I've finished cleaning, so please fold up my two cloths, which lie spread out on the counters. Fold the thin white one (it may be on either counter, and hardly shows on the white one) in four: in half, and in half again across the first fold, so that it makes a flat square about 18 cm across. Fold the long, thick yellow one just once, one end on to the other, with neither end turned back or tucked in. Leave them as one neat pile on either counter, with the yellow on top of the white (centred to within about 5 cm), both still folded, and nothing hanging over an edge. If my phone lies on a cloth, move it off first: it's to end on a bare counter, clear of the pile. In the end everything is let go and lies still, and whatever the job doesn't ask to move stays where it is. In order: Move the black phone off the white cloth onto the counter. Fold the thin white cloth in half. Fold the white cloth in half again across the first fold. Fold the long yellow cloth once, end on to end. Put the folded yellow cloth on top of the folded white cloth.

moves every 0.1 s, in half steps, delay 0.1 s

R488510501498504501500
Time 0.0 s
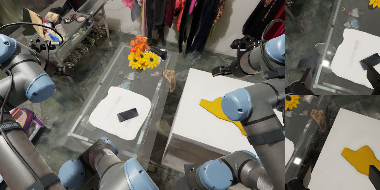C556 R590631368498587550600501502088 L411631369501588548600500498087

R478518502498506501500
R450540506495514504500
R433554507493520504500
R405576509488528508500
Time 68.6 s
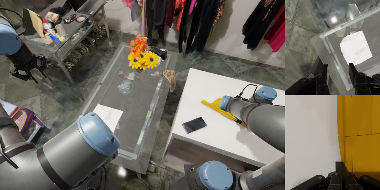C556 R649731357500600501567500574000 L387630364500600500565500576036

R504500505
R505500505
R505498505
R505500505
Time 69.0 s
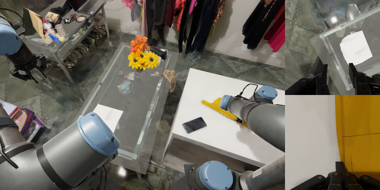C556 R650731358500600501567500574000 L387630364500600500565500576036

R504500505
R504500505
R503500503
R503500503
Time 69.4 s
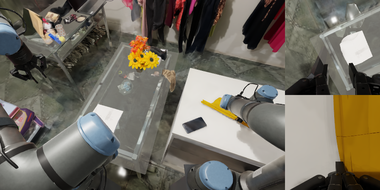C556 R650730359500600501567500574000 L387630364500600500565500576036

R504500505
R504500505
R505502505
R505502505
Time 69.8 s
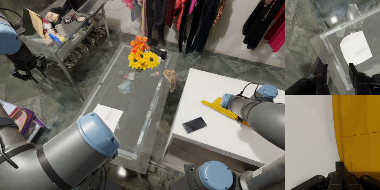C556 R651730359500600501567500574000 L387630364500600500565500576036

R504502505
R504500505
R504500505
R504502505
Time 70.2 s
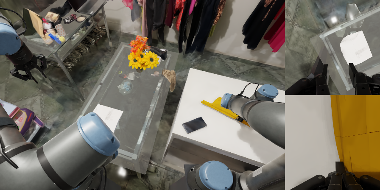C556 R651730360500600501567500574000 L387630364500600500565500576036

R504502505
R504502505
R505502505
R504504505
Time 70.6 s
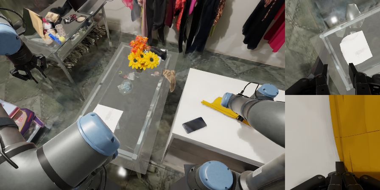C556 R652731361500600500567500574000 L387630364500600500565500576036

R504502505
R504502507
R504502505
R503502503
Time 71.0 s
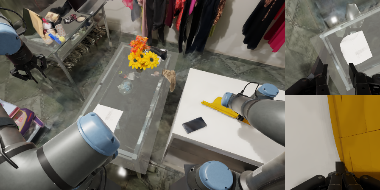C556 R653731362500600500567500574000 L387630364500600500565500576036

R504502505
R504502505
R504504505
R504504505
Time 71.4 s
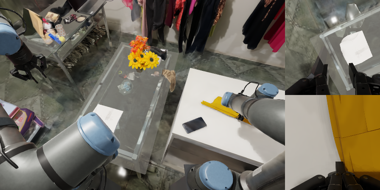C556 R653732362500600500567500574000 L387630364500600500565500576036

R505504505
R505502505
R504502505
R504502505
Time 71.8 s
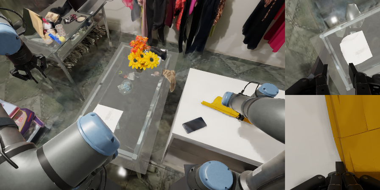C556 R654732363500600500567500574000 L387630364500600500565500576036

R504504505
R504504505
R504504505
R504504505
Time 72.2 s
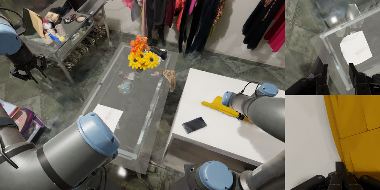C556 R654733363500600500567500574000 L387630364500600500565500576036

R504504505
R503504503
R503504503
R503504503
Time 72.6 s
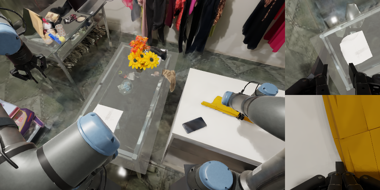C556 R655733364500600500567500574000 L387630364500600500565500576036

R504504505
R504502505
R505504505
R504504505
